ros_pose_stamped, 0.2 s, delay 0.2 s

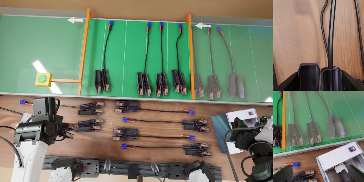R 193 -370 281, 75 -16 -64, -21 -98 0, 67. L 170 339 125, 6 37 -93, 98 -21 -2, 49. Camera 145 3 858, 25 -1 -97, 3 -100 2
right_pose: {position: {x: 0.1929, y: -0.3703, z: 0.2809}, orientation: {x: 0.901, y: -0.095, z: 0.421, w: 0.046}}
right_gripper: {position: 0.0667}
left_pose: {position: {x: 0.1699, y: 0.3390, z: 0.1253}, orientation: {x: -0.763, y: -0.618, z: -0.142, w: 0.126}}
left_gripper: {position: 0.0490}

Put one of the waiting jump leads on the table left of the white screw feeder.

right_pose: {position: {x: 0.1929, y: -0.3704, z: 0.2808}, orientation: {x: 0.901, y: -0.095, z: 0.421, w: 0.046}}
right_gripper: {position: 0.0665}
left_pose: {position: {x: 0.1293, y: 0.3888, z: 0.1029}, orientation: {x: -0.696, y: -0.695, z: -0.129, w: 0.127}}
left_gripper: {position: 0.0307}
